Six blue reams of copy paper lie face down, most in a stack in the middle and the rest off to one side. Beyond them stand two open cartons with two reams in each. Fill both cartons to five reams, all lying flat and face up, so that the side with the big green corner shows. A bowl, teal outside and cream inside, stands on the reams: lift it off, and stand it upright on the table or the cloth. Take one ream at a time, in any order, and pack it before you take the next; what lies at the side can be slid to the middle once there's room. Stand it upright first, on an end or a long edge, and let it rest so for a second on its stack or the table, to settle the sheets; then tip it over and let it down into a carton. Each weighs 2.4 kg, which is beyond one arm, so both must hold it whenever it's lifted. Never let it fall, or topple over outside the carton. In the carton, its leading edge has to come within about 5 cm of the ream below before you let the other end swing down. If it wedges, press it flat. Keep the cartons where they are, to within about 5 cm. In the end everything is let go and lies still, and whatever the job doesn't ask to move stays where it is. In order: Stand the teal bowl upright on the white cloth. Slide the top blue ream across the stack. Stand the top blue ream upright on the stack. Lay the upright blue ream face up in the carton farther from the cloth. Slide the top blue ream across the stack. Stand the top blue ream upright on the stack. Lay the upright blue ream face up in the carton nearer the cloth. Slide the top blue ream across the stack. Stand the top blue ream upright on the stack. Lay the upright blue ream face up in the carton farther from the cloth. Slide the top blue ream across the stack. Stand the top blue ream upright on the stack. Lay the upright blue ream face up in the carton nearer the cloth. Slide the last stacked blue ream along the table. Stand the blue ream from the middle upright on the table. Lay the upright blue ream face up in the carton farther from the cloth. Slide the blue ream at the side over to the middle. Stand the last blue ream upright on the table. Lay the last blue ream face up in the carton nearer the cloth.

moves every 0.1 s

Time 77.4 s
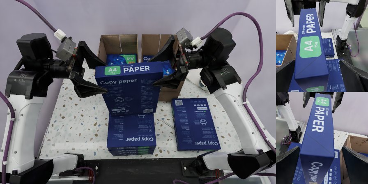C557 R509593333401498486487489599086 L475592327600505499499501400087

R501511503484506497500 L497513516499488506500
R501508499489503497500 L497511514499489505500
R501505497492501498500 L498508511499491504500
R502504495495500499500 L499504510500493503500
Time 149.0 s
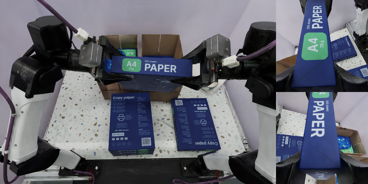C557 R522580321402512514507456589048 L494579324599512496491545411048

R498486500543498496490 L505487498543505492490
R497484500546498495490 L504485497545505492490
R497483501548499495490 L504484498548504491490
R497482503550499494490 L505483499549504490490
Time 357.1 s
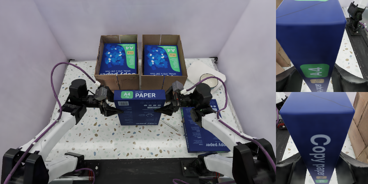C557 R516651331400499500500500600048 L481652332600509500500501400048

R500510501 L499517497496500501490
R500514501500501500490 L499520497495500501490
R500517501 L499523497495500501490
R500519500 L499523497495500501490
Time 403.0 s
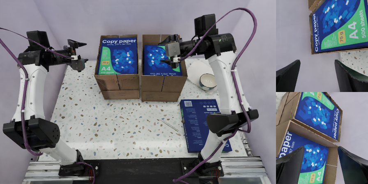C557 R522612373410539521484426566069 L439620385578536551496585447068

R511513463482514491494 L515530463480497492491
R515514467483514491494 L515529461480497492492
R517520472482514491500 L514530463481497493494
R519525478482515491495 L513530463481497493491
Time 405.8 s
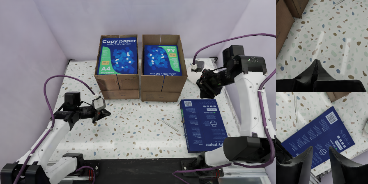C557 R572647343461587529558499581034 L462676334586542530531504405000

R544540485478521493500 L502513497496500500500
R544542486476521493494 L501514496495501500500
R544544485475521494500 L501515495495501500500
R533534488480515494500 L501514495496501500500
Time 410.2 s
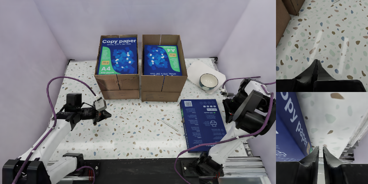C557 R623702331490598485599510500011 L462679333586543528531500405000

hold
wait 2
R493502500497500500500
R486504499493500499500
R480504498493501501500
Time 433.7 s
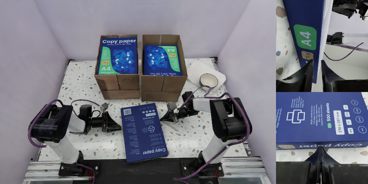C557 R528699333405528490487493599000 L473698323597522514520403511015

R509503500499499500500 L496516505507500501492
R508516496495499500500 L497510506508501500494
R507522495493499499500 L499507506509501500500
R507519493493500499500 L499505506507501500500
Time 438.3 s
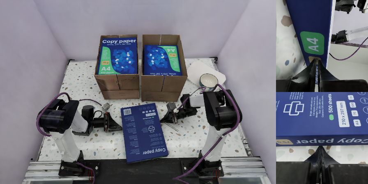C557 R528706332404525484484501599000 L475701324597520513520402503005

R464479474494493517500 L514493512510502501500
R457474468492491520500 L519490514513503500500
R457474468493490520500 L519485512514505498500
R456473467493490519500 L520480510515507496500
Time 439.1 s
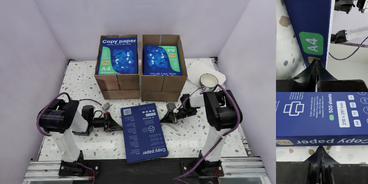C557 R528706332404525484484501599000 L475700323597519513519402503003

R458474468492491520500 L522464509516509496500
R459474469492491520500 L522462510516508497505
R459474469492491520500 L522466511515506499505
R459474470492491520500 L522469512514505500505
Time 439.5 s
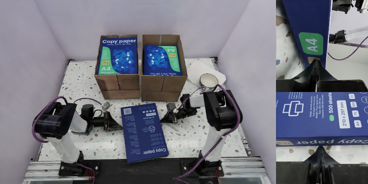C557 R528706332404525484484501599000 L476698323597521513521402503003

R460475470492492520500 L521475514513504501514
R461475470492492520500 L520479515513503502514
R461475471491492520500 L520480516513503503526
R462476471491492520500 L520481518513502503518
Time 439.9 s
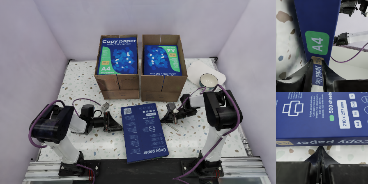C557 R528706332405525484484501599000 L475699323595527515527404507022

R462476472491493520500 L521480519513502503528
R463476472491493520500 L522480521513502503518
R463477472491494519500 L523477523513500500529
R464477473491494519500 L526473526514499498520
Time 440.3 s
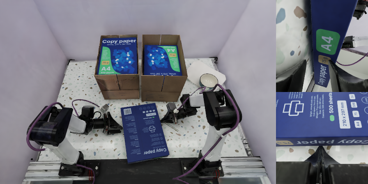C557 R528706332405525484483500599000 L474702322593534516533406510049

R464478473490494519500 L529469528514498495517
R465478474491495518500 L530473529512495495507
R466478474491495518500 L531473530510494495505
R466479475491495518500 L533473531509493494500
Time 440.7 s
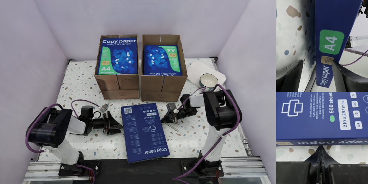C557 R528706332405525484483500599000 L474700322593532518531405510057

R467479475491495517500 L535472532509493493500
R468480476492495517500 L537471532508492492500
R468480476492495517500 L539470531507492491500
R469481477492495516500 L541470531506492490500
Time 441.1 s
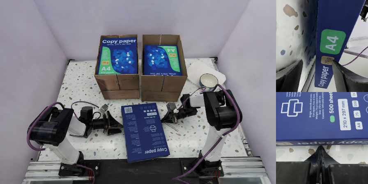C557 R528706332405525484484501599000 L475699322594528520526404513058

R470481477492495516500 L543471530506493490500
R470482477493495516500 L545472529505493490500
R470482477493495516500 L544471528505493492493
R470482477493495516500 L544472528507493493492
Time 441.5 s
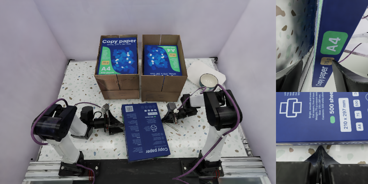C557 R528706332404525484484501599000 L477695323596521517518403517054

R470482477493495516500 L541475528507492496487
R470482477493495516500 L541477527508491497493
R473484479494495514500 L540471527512492496494
R476486482495495513500 L539466527515493494500
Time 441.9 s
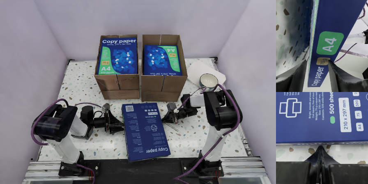C557 R529706332404525485484501599000 L478692323597518517515403519043

R480489484496496510500 L535461527519494493500
R483491487496497508500 L530459526521495492500
R484493488497497507500 L527461526522494493500
R486494489497497506500 L523463526522493493500
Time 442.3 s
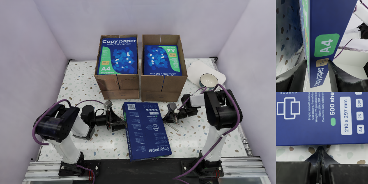C557 R529706332404525484484500599000 L482686324598511516509401511042

R487495490497497506500 L518466527520492494500
R500500500500500500500 L500500500500500500500
L500500500
hold
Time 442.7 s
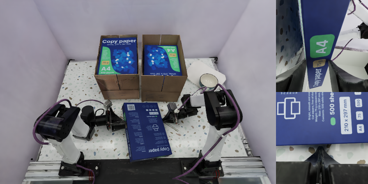C557 R529706332404525484484500599000 L481687323598511517509401511044

L501498501
L504493502
L504491503503501499500
L504491503503501499500
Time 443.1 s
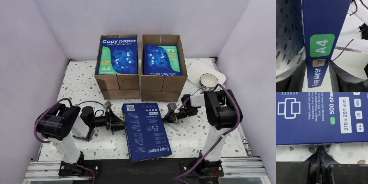C557 R529706332404525485484500599000 L481688323598512517510401513045

R497498500 L505486506506501498500
R495496500501499503500 L507480509509500496500
R494496500501499503500 L507476511510500496510
R494495500501499503500 L507474512511500496510
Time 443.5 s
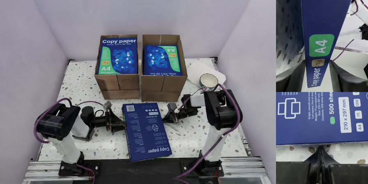C557 R529706332404525485484501599000 L481688323598513517510402514051

R493495500501499504500 L508471513511499496517
R493494500501499504500 L508467514513499496509
R492494500501499504500 L509462515515499495515
R492493500501499505500 L509460516516500495509
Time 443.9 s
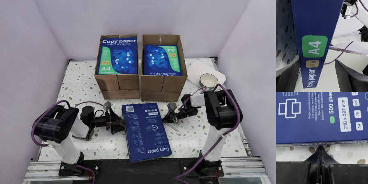C557 R529706332404525485484501599000 L481688323597514518511402516072

R489491500501499506500 L510460520518499495509
R487489500502499507500 L510459523519497495500
R487489500502499507500 L513461525520498495500
R488489500502499507500 L515462525521499495500
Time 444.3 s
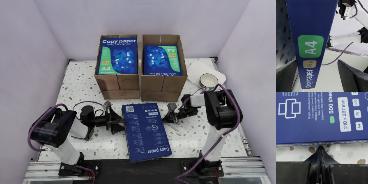C557 R529706332404525485484501599000 L481687323597515519512402516080

R488490500502499507500 L518462527522499495500
R488490500502499507500 L520461528522500495500
R488490500502498507500 L521460529523500495500
R488490500502499507500 L521459530523499495500
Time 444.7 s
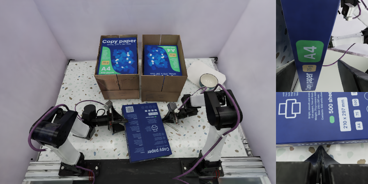C557 R529706332404525485484501599000 L483688324597518518515402516080

R488490500502498507500 L522458530523499494500
R488490500502499507500 L522456531524499494500
R488490500502499507500 L523453532524500493500
R488490500502499507500 L524452532525500492500
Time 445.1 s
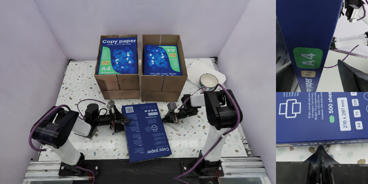C557 R529706332404525485484501599000 L485689325596521517519403516080

R488490500502498507500 L524452533525499492500
R488490500502498507500 L524451534526499492500
R488490500502498507500 L525450535526499492500
R488490500502499507500 L526448535526500491500
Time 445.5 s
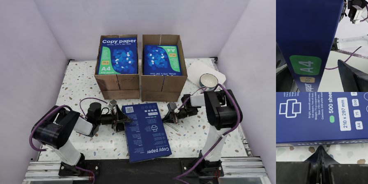C557 R529706332405526484484501599000 L488690325596524516521403514080

R489492500502499506500 L522455531523500491460
R491493500502499505500 L517461528520500491460
R491493500502499505500 L516460527520500490460
R491494500502499505500 L515461525519500489460
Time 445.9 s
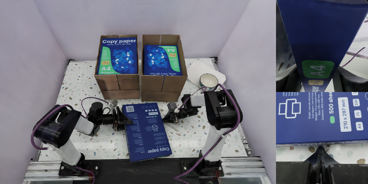C557 R529706332405526485484501599000 L488692325595526516524404514051

R492495499502499504500 L514462523517501489460
R492495499502499504500 L514464521516501489460
R493496499502499504500 L513465519515502489490
R493496499502499504500 L513464519514502490490
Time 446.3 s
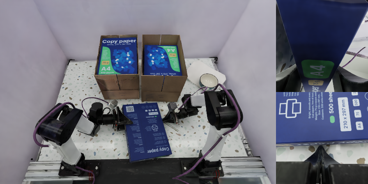C557 R530706333405526485485501599000 L488693326596525516523404513051

R493497499501499503500 L512465516513502490490
R494498499 L511466513512503490490
R495499499501499502500 L509467511510503491490
R496499499 L509468510510503491490
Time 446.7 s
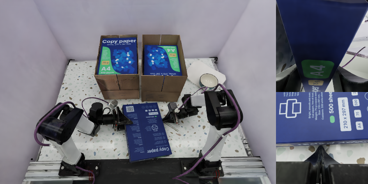C557 R530706333405526485485502599000 L488693326596525515523403513051

R496499499 L509467510510503491490
R496499499 L509467510510503491490
R496499499 L509467510510503491490
R496499499 L509467510510503491490
R496499499 L509467510510503491490
R496499499 L509468510510503491490
R496499499 L509468510510503491490
R496499499 L509468510510503491490
R496499499 L509468510510503491490
R496499499 L509469510510503491490
R496499499 L509469510510503491490
R496499499 L509468510510503491490
R496499499 L509468510510503491490
R496499499 L509469510510503491490
R496499499 L509468510510503491490
R500500500500500500500 L500500500500500500490
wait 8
R505492497493504500514 L500493497507503498490
R509484494486508500510 L500487494514505496490
R513476490480511501518 L500482491521507494490
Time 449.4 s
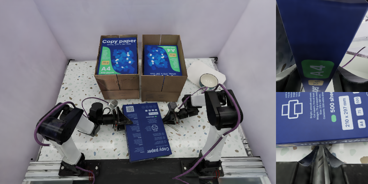C557 R531705331405527485487508599012 L488693326596525515523403512051

R516469491478514502508 L499476488528509492490
R515462490476516505516 L499471485535511490490
R512456491476518508510 L499466482539513488490
R508451492476519511517 L500461482542515487460
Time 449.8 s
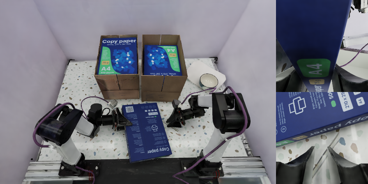C557 R538702328406531490500530595029 L488693324596523516523403503048

R507449493476520512510 L500458481545516486460
R506449494476520514517 L501453480552518484460
R505449494477521515510 L501449478558520483490
R504450495477521516517 L500448477561522482490
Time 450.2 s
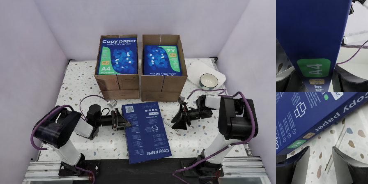C557 R543694324405531498515551585048 L488689323597518516520402490048

R502450496477521517510 L500448475563522482490
R499451499477520518518 L499454477556520484490
R496454500476519519511 L498461479548517486490
R487461502477514518519 L498468482540515488490
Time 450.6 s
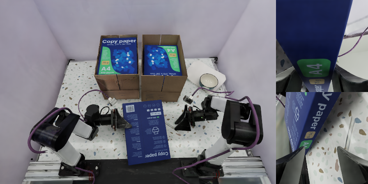C557 R545688321404529503524570567068 L489684321599509511512407466048

R481467505480509518512 L498472484535512490490
R479472507485506517509 L498475485532511491490
R478475510490505516510 L498476486530510491490
R480477514494505515509 L498477487529510492490
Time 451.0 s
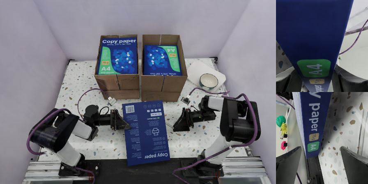C557 R542687318404527498522583552083 L488682319600506508509410458048

R482476517497505514506 L499480489526509493490
R483478519500505514500 L499483493521507494490
R483479521501505513500 L500488496515504495490
R484478522502506513500 L500493498510502496490
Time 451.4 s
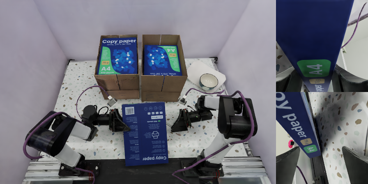C557 R539688317404526492520587545086 L488678316600502500502416445048

R486477522504507513500 L501495502507500497490
R489477523505507513500 L501495505507498497490
R490476523506508513500 L502495507507497497490
R491476523507508513500 L502495507507496497490
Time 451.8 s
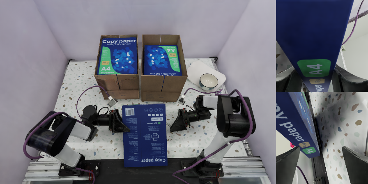C557 R539689318404526491519588543086 L488678315600502498501416445048

R490474521507508512500 L502495507507497497490
R490475521507508512500 L502495507507496497490
R491476520507507512500 L502494507508497497490
R493477517507507511500 L502493507509497497490
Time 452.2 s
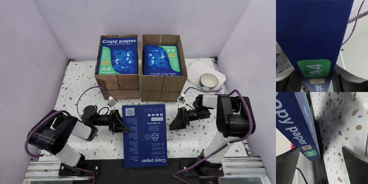C557 R537687320403523494518588545086 L488679315600502498501416446048

R494480514506506510500 L502492507509497497490
R495484508503505508500 L501492507509497497490
R496489505502504506500 L501492507509497497490
R498493503501503505500 L501492506509497497490
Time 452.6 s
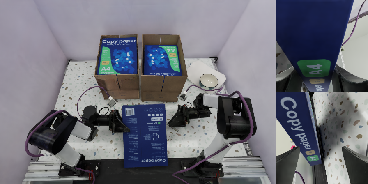C557 R536683323401517498514587547086 L488679315600502498501416447048

R498497501500502503500 L501492506509497497490
L502492506509497497490
R500501498 L501492506509497497490
R500503497 L501492506509497497490
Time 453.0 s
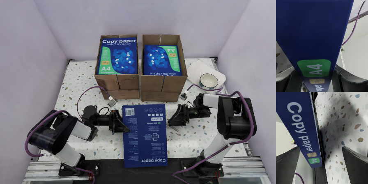C557 R536682323401514500513587548086 L488679315600502498501415447048

R500503497 L501492506509497497490
R500503497 L501492506509497497490
R500503497 L501492505509498497490
R501502498 L501492505509498497490
L501492505509498497490
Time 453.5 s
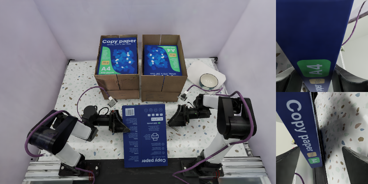C557 R536682323401514500513587548086 L488679315600502499501415447048

L501492505509498497490
L501492505509498497490
R501493500502501503500 L501492505509498497490
R502484500505503507500 L501492505509498497490
R500478501510504508500 L501492505509498497490
R498475504513504508500 L501492505509498497490
